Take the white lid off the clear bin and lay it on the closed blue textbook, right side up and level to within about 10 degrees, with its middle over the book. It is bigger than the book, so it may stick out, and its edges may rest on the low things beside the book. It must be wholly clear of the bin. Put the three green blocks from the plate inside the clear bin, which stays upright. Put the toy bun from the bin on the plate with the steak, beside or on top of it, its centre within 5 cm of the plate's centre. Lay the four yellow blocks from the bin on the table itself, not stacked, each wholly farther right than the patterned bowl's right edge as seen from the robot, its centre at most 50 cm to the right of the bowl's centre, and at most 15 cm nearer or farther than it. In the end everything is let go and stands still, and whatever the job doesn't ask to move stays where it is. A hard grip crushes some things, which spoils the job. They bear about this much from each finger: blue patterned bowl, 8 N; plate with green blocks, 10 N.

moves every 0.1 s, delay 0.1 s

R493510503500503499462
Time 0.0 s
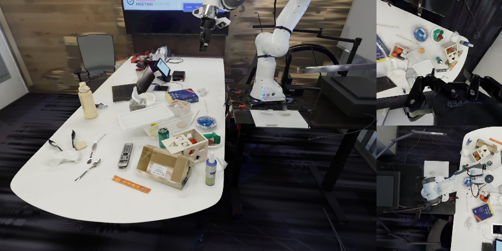C533 R517578547483594471516473405088e643496595

R486520506500506499462
R471539512501513497465
R459554517501520495474
R450565521502527493483
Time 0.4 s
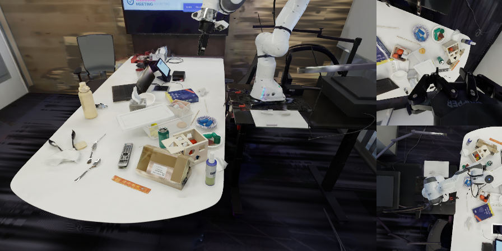C533 R513583549482594472510473404062e639496594

R446571521503532491493
R444573521503536490500
R441572519503539489500
R438570519503540489500
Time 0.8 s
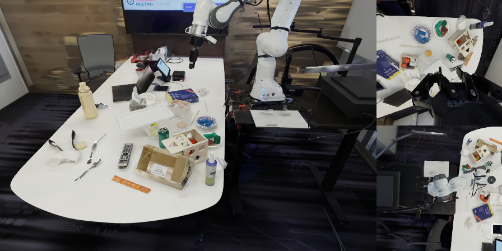C533 R501603556482596479477476406050e620494589

R437570519503541489500
R436571519503541490500
R435572518503540490500
R435573519502537491500
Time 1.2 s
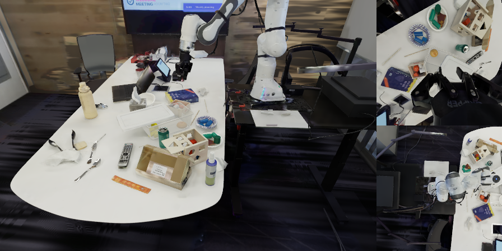C533 R487623562486598489439483423051e595498586

R435573520502535492500
R442568516502528494500
R450564512503522495500
R463552505502514497500
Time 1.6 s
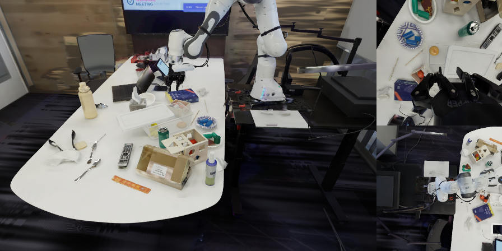C533 R473644568492600494416490447051e573509585

R473542501502509499500
R481525499502505500500
R486512499502503501500
R489503500
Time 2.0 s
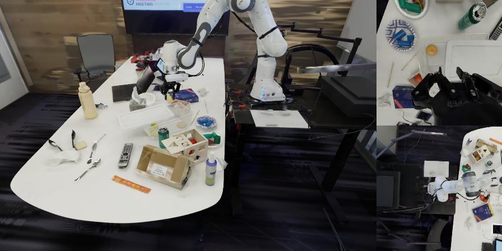C533 R468656569495600496411493455051e563518583

R491499501
R492499501
R493499502
R494500501
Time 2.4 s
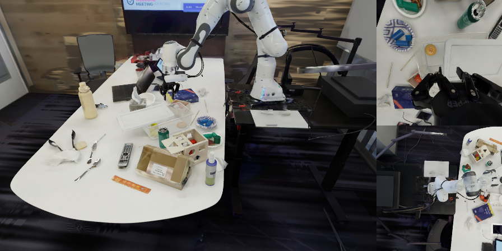C533 R466656569494600496411493455051e562519582

R496501501
R498502500
R499502500
hold
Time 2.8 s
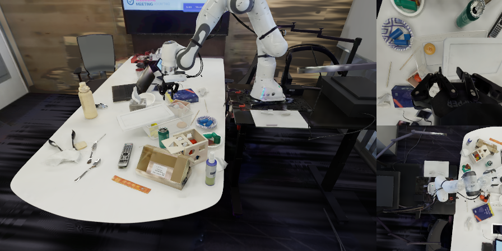C533 R465656569493600497411493456051e562519582

hold
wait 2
R499507499499499499500
R497515498498499499500
R495523497497499499500
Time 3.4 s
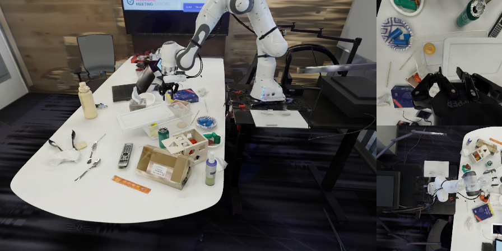C533 R465657569494600497411493456051e561520582

R492529496495499499500
R491530495495499499500
R491530495495499500500
R492526494495499500500
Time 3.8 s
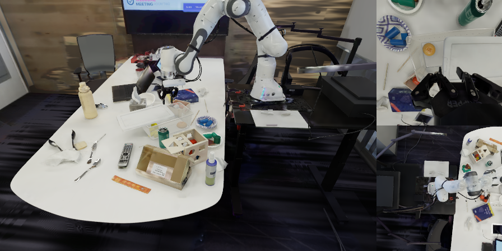C533 R464665569495600497410494456051e557525582

R493523494496498500500
R494518494496498500500
R495515494496499501500
R499512496496499501500
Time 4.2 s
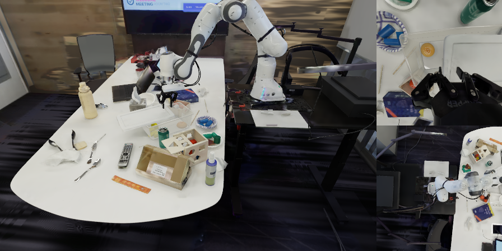C533 R463672568496600497411495456051e553530581

R504510498496499501500
R504506498496499501500
R503503498496499501500
R503500497496499500500
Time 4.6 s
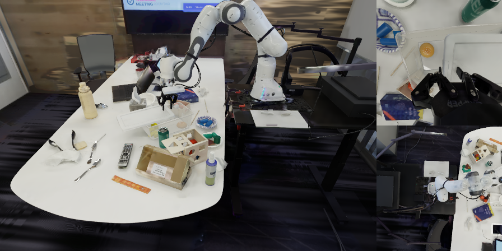C533 R463675568495600496411494456051e552531581

R503499497496499500500
R503499497496499500500
R503499497496499500500
R503499498497499500460
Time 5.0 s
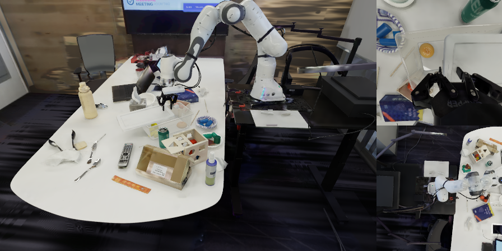C533 R463675568495600495411494456051e552532582

R503500499498499500460
R503500499499499500460
R503499499500499500461
R504500499500500500470
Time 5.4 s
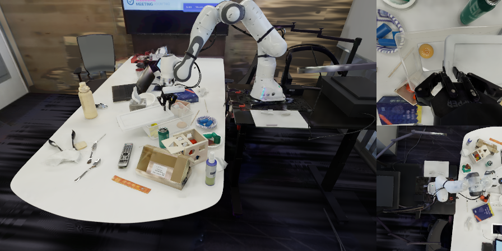C533 R463675568495600493411492455028e552532583

R504500500500500500474
R504500500500500499475
R504500500500500499475
R503500500
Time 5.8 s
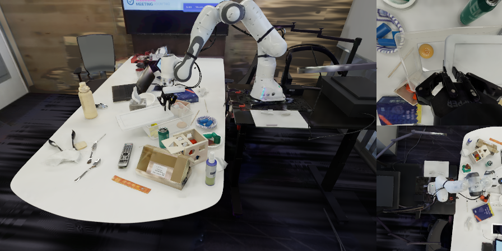C533 R463675568494600493411492455025e552531583

R503500500
R502500500
hold
hold
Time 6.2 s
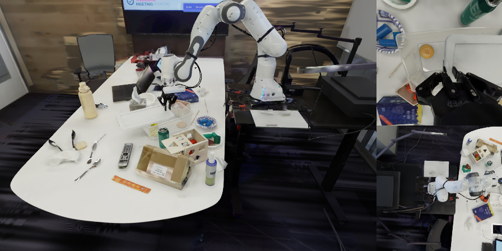C533 R464675568495600493411492455025e552531583

hold
R502494500
R503488500
R505475501
R505462501
R503439502
R503421503
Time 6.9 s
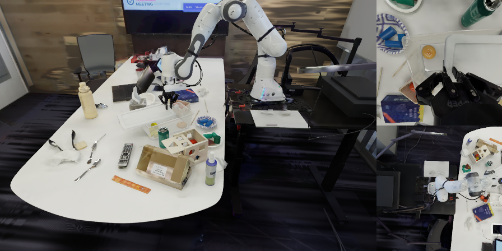C533 R466671568496600493411493455025e555527583

R504408506
R505402509
R511406520501503502490
R517412528501504502490
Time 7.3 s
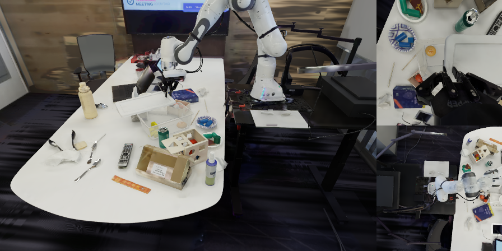C533 R466647569496600492411493455025e566515584

R525428545501506502490
R531441556501507502490
R536458569501508502490
R539468576500508502490
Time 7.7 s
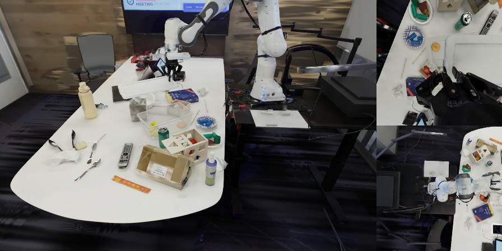C533 R473627581495600493409493459025e580504588

R540479579500509502490
R540485579500509502490
R539493578500509502490
R537498577500509503490
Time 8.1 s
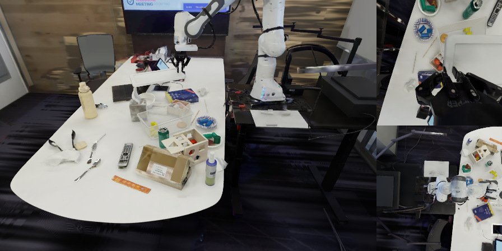C533 R486622605496600494406494467025e591499593

R533507577501510504490
R530514577501510505490
R526525575502510505490
R522532574502510504490
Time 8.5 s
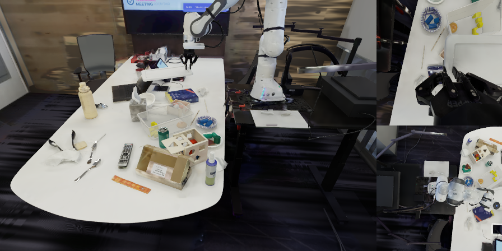C533 R499626628495600493403494477025e596498598

R519538573502509504490
R517543574503509503490
R515549574503508503490
R514554573504508503490
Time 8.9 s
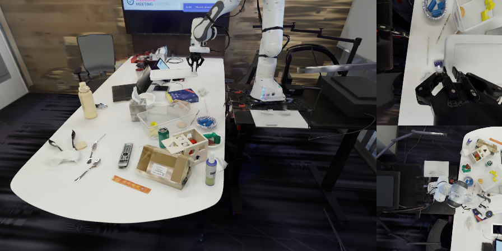C533 R509638647493599493401492486025e592500603

R508563567504507502490
R501571562504507502490
R492579549504506501490
R486586539504505501490
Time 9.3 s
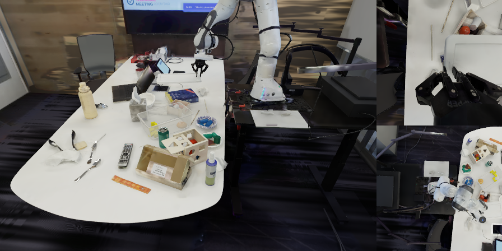C533 R517655662491599494401491494025e581507611

R482582529504503501490
R479576523503502502490
R479561520503501502490
R479548519503500503490
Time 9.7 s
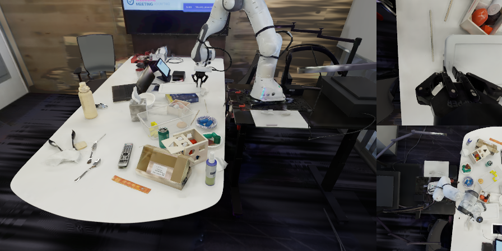C533 R518678666492600494400492497025e568521620

R480534519504500503490
R482525518504500503490
R487518515504501503490
R491514512503501503490
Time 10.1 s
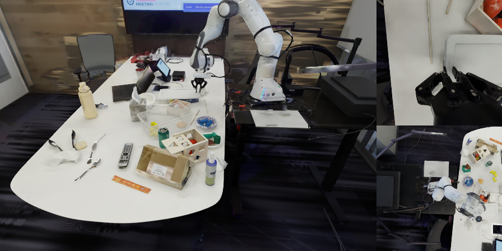C533 R517689667492600494400492497025e563529625

R493511511503501503490
R493509512503500502490
R493508512503500502490
R493508512503500501490
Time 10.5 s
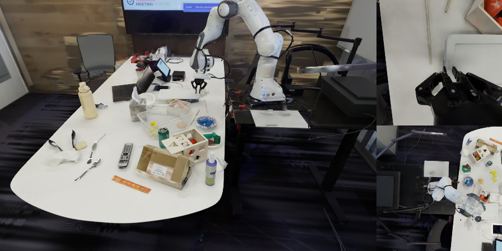C533 R516690667491599494400491497025e563530627

R493508512503500501490
R493508511503500501490
R494508511503501501525
R495506508502501501525
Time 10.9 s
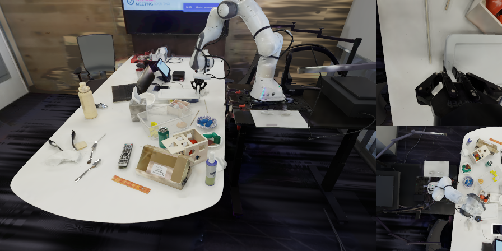C533 R516691668490599496401490497025e562531627

R496504505501501501525
R497500503500500501518
R497497501500500501510
R498495500
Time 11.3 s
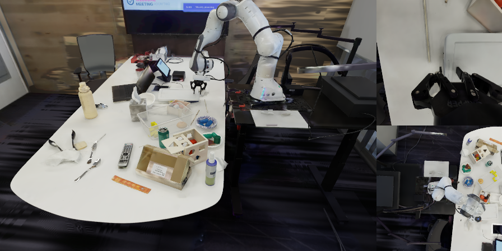C533 R515693670490599497401490498049e561534629

R499495499
R500496498
R501496498
R501496498
R502496499
R502496499
R502497498
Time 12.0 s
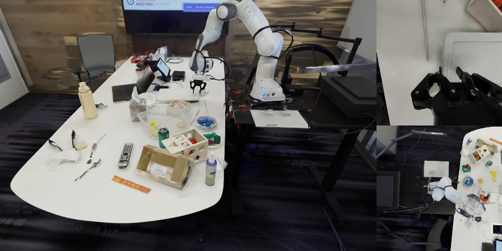C533 R514693670489599497401489497050e562534629

R503498498
R504499498
R503500498
R502500499
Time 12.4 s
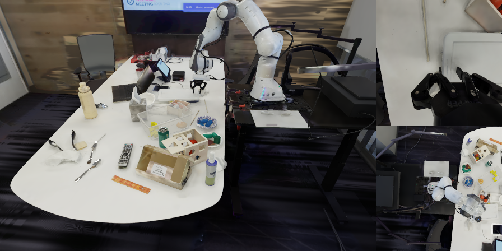C533 R514692670489599497401489497050e562533628

hold
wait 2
R502489498
R504477497
R501461488500499499506
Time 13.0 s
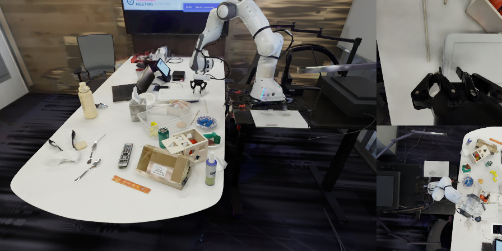C533 R515691670489599497401489497050e562532628

R497449480500498499506
R482449458501496498505
R468454439502495498500
R460463426502494497500
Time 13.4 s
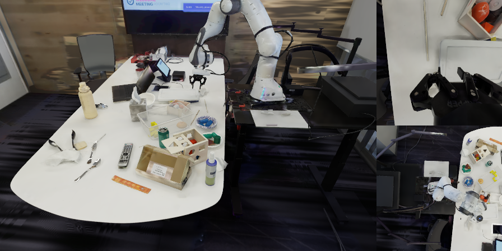C533 R512679665488599498401488494056e565523620

R458471421503493497500
R458477424504492497500
R458479429505491497500
R454482433505491496500
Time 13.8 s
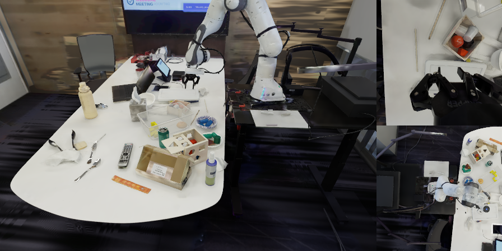C533 R497670640489599499402489484056e564517603

R450484436505491496500
R445488437505490497500
R442493438506490497500
R441500438507490497500
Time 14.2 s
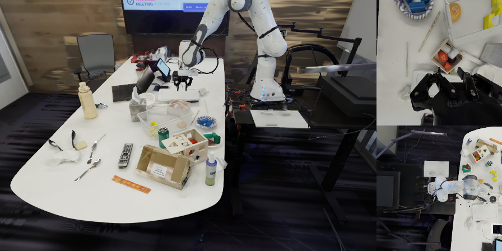C533 R484664617490599501404491472056e564516589

R439505439508490496500
R438510438508490496500
R437513438508490497500
R437515438508491497500
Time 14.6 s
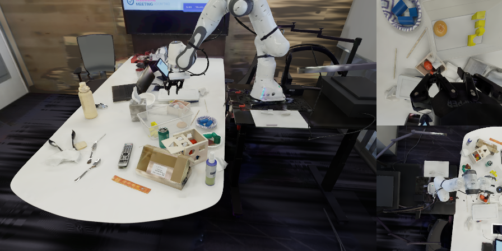C533 R469661595491600503408493460056e561521578

R437517438509491498500
R438517439509492498500
R439518439509493498500
R447521449508495498500
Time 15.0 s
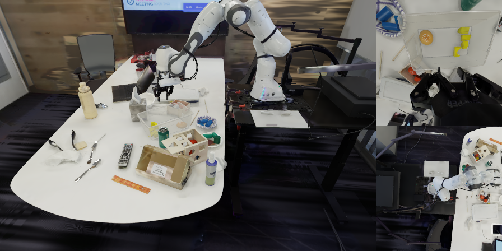C533 R454663574492600505413496451056e556530569

R454524458507497499500
R469530473507499500500
R482535484506500500500
R489529493506500500500
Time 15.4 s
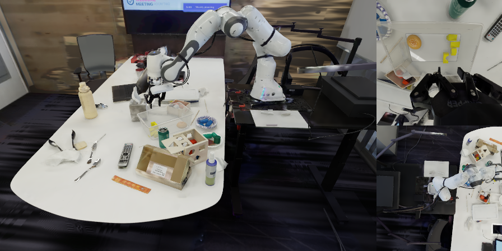C533 R445667560493599507416498447056e551541563

R491520498505501500500
R490511499504501501500
R490506500504501501500
R491505500504501501500
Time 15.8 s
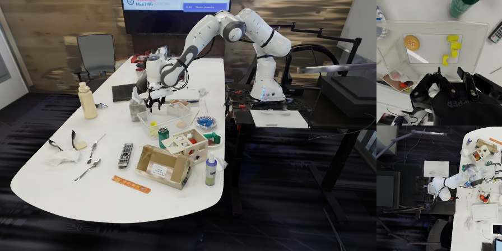C533 R444672559494599508416499446056e550546562

R492505501504501501500
R493506501503501500500
R495505500
R497503500
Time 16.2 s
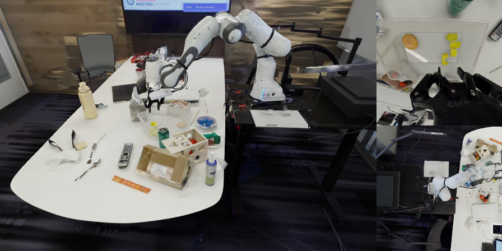C533 R443673559493599510416499447056e549547562

hold
hold
R501498501
R502498501
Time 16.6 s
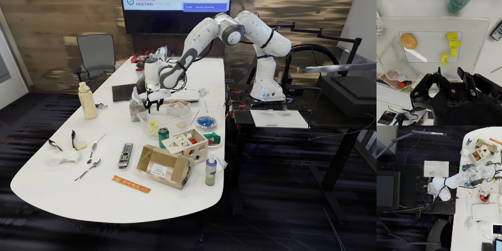C533 R442674559493599512415500447056e549549561

R502499500
R502499500
R502499500
R502499500
R502499500
R502499500
R500510500
R497522501
R494536501
R490546500
R487552499
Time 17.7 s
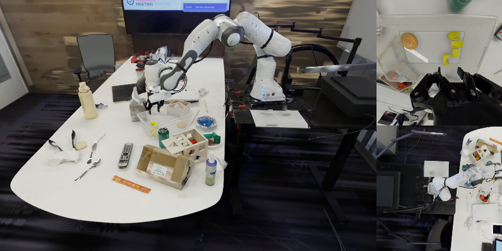C533 R443678560495599512415502447056e548552562

R484553499
R484548498498500503500
R483543498498500504500
R484536497498500504500
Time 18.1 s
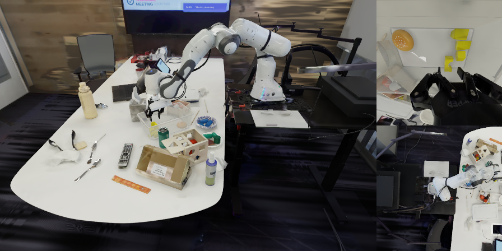C533 R442691562496599513416504446056e545562562

R485531496497501504500
R486526495497501503500
R488522495497501503500
R492519498497501503500
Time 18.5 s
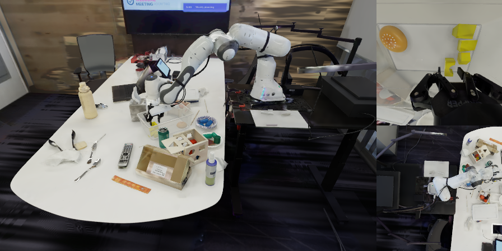C533 R441699562496599514416504446056e544570563

R497517500497501503500
R497512499497501503500
R496509498497501503500
R496506496497501503500
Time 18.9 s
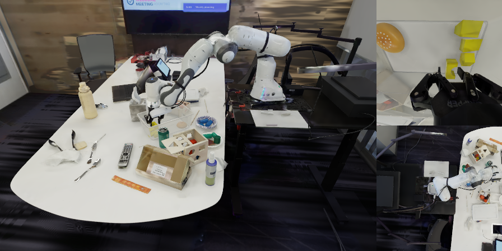C533 R442703564496599514416504446056e543573564

R496505495497501503500
R496505495497501503500
R496505496497501503500
R497505497498501502460
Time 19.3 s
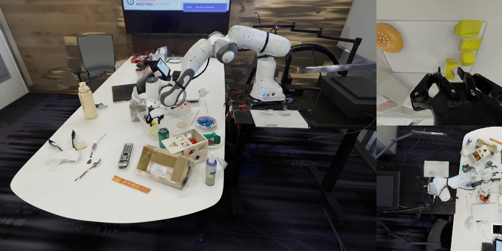C533 R441703563494599513416502446056e543573564

R499504499499500501460
R499502499499500501460
R499501499499500500460
R500500499500499500465
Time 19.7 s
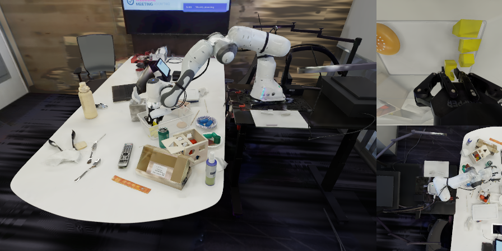C533 R441704563493599512415500447032e543574564

R500500500500499500471
R500500500500499500471
R504493499500499500471
R508486498
R516472497
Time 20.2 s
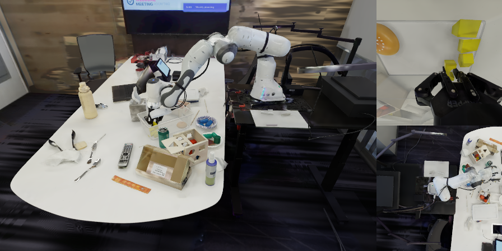C533 R440704562492599511415499447030e543573564

R524458497
R540442500500501498490
R554431505501502498490
R570429515501504497490
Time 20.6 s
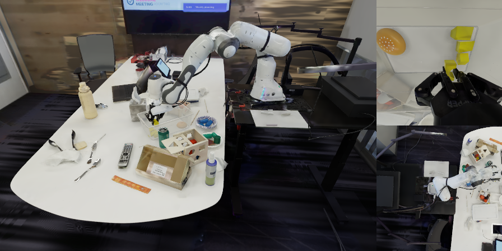C533 R443696561491599511415498448030e545563563

R581430523501505497490
R590435530501506497490
R594439535500506498490
R597444537500507498490
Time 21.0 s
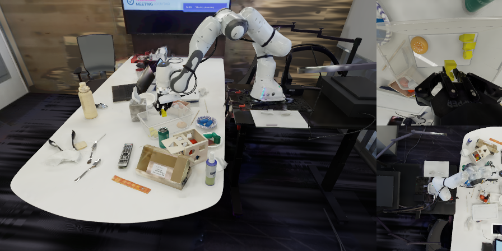C533 R458679567492599512413499451030e553540561

R598448538499507498490
R600459540499508498490
R601468541499508499490
R602484543499508499490
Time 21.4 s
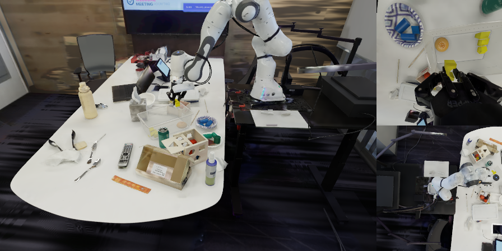C533 R481667579494599513409500458030e565521564

R601496543499507499490
R597512540499507499490
R592524538499506499490
R578544531498505500490
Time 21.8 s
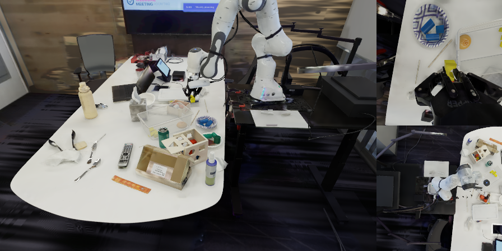C533 R506668592495599514406500465030e572513570

R565560526498505500490
R541568519499503499490
R522572515
R506564508
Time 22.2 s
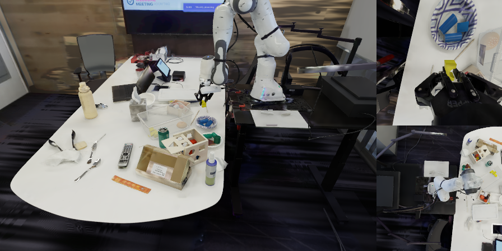C533 R524683599496599512405499470030e563519578

R495555504
R491542501
R491532501
R496522501
